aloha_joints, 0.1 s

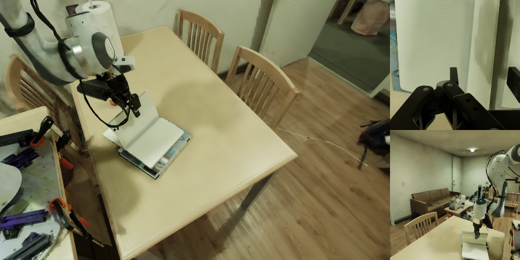R joints 19 28 -2 -142 -57 166 46, 410 139 154, 11 -19 -98, -47 86 -22, 57. Camera 348 -430 722, 32 52 -79, 86 -51 1
[0.328, 0.485, -0.032, -2.474, -1.002, 2.896, 0.808, 0.65]

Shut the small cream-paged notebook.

[0.317, 0.405, 0.013, -2.515, -0.945, 2.848, 0.772, 0.64]
